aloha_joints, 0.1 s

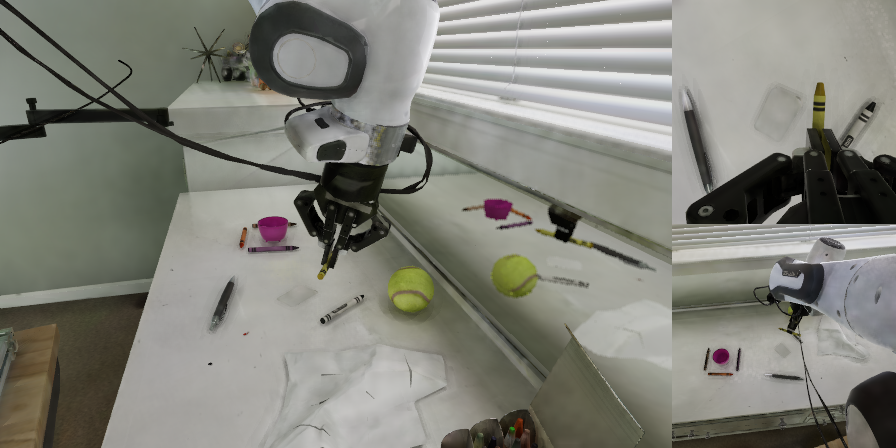R joints 10 10 -15 -127 25 127 109, 517 14 77, -9 31 -95, 74 -61 -27, 7. Camera 286 -483 344, 40 84 -37, 90 -43 0
[0.167, 0.179, -0.261, -2.208, 0.442, 2.217, 1.905, 0.08]

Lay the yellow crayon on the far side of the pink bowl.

[0.198, 0.184, -0.232, -2.206, 0.430, 2.252, 1.929, 0.00]
